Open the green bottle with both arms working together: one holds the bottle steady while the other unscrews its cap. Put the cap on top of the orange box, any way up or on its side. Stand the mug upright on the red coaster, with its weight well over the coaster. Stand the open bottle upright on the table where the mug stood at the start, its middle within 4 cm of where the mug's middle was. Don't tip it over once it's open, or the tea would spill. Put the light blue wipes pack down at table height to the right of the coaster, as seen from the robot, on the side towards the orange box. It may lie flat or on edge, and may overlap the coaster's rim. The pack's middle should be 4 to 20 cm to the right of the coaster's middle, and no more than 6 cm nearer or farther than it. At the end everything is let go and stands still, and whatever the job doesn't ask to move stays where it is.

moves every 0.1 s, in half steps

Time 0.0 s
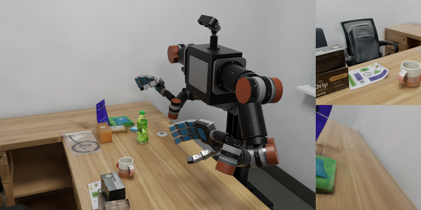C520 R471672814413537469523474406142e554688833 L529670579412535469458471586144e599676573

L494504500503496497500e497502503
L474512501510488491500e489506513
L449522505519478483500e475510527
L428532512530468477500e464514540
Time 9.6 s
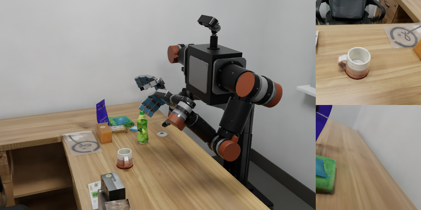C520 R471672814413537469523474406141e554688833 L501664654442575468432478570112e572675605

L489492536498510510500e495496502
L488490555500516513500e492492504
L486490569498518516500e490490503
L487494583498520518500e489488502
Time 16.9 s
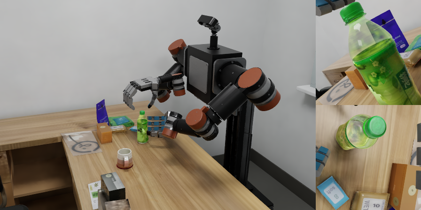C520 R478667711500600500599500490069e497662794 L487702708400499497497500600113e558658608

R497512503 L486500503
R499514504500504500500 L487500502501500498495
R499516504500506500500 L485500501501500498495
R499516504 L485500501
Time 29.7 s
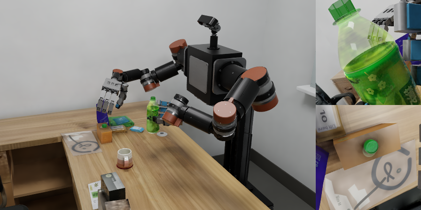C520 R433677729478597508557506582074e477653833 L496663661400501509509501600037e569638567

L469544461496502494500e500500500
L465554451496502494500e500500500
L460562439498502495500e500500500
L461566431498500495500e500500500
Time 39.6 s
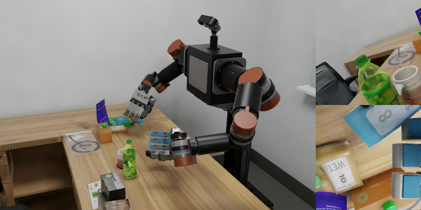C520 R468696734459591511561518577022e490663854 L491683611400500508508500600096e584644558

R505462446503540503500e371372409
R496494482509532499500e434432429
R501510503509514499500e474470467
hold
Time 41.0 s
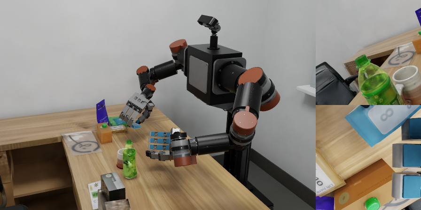C520 R463699716461591516573519566022e476650832 L491683611400500508508500600096e584644558

R480524433e503508437
R478528430e507508432
R479528429499498502500e511506429
R478526430e514504431
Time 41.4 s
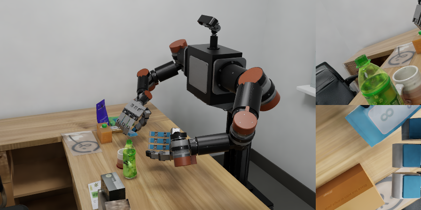C520 R459705701461591515573521566022e478652818 L491683611400500508508500600096e584644558

R479524435e519504430
R479524439502502501500e523502430
R477522445504504501500e525500430
R481518453504506501500e528498436
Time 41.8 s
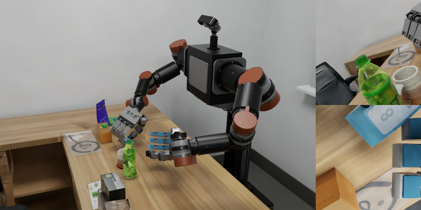C520 R453710688461590518574520564022e482652803 L491683611400500508508500600096e584644558

R479516458504506501500e528498440
R481512463503506499500e528496446
R480508472503506499500e527496455
R485504477504506501500e525496460
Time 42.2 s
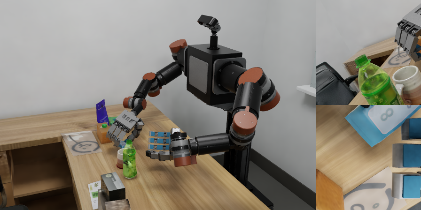C520 R449712681463590522577518561022e488651792 L491683611400500508508500600096e584644558

R489502483502506501500e520496469
R493502489e514498478
R496500494502502501500e509498488
Re505500493
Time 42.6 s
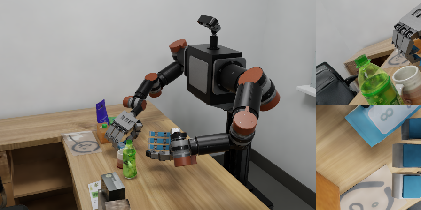C520 R448713679463590523579517559022e491651788 L491683611400500508508500600096e584644558

hold
hold
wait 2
R500512500
R499522502
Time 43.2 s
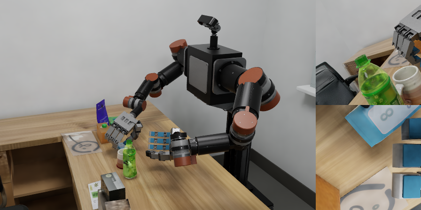C520 R448715679464590523579517559022e492651787 L491683611400500508508500600096e584644558

R499524502
R500524500
R500518500
R500512500
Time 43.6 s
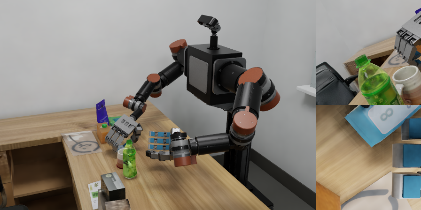C520 R448719679463590524579517559022e494651785 L491683611400500508508500600096e584644558

R500506500500500500530
R500500500500500500530
R506496506500500500537
R513492511500500500528
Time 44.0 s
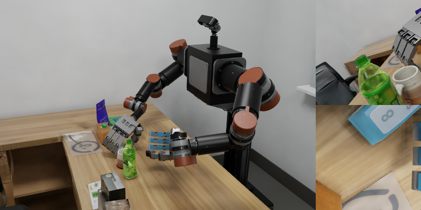C520 R449718680462589524579517559066e494652786 L491683611400500508508500600096e584644558

R511482506499500497511
R504472501
R500454500498500499513
R501440503499502497514
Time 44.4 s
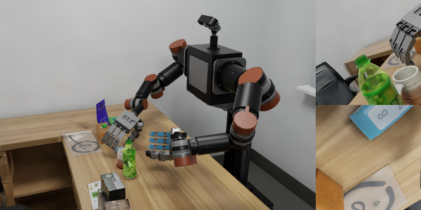C520 R449710681462589524578518559081e491654792 L491683611400500508508500600096e584644558

R514436516499502497519
R528438529498500495514
R540436548498500495518e462508569
R548438566499500496513e449490577
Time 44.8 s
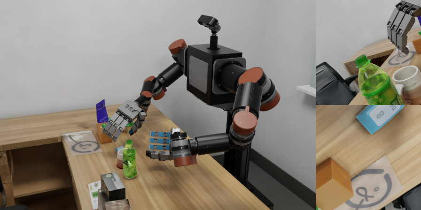C520 R454697687463590523579518559105e489659801 L491683611400500508508500600096e584644558

R545456565503500497506e458488563
R534464548
R518478521
R502494505
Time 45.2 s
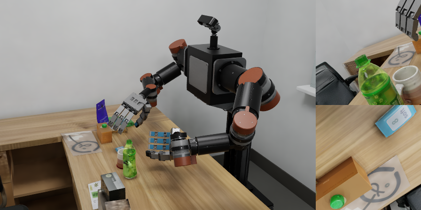C520 R460691695464590524579516559109e483656810 L491683611400500508508500600097e584644558

R500500500
hold
hold
hold
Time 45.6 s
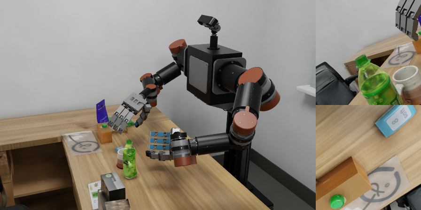C520 R460691695464590524579517559109e483656810 L491683611400500508508500600097e584644558

hold
hold
hold
hold
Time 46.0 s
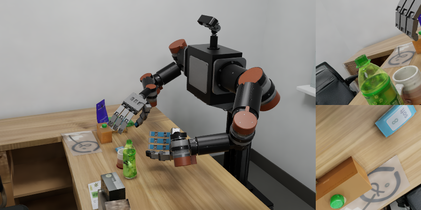C520 R460691695464590524579517559109e483656810 L491683611400500508508500600097e584644558

hold
hold
hold
hold
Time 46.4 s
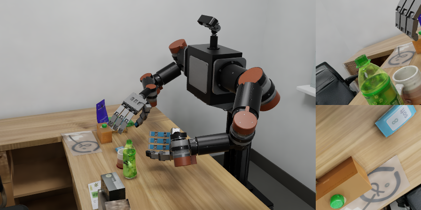C520 R460691695464590524579517559109e483656810 L491683611400500508508500600097e584644558

done
